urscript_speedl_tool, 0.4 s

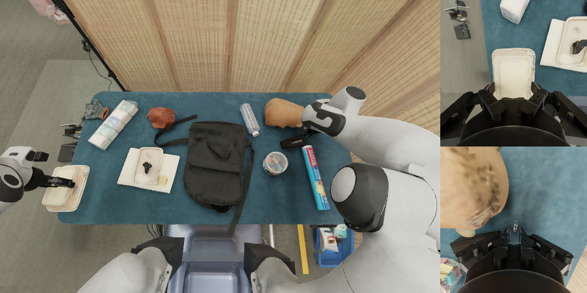R 466 815 381, -1 100 -1, 99 1 11, 18. L -590 665 98, -3 100 -1, 100 3 -1, 85. Camera 835, 1 93 36, 100 -1 0

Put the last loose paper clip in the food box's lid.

speedl(in_tool([-0.017, -0.009, -0.027, 0.01, -0.03, 0.00]), a=5) # right
rq_move(254) # right
speedl(in_tool([0.000, 0.000, 0.000, 0.00, 0.00, 0.00]), a=5) # left
rq_move(0) # left
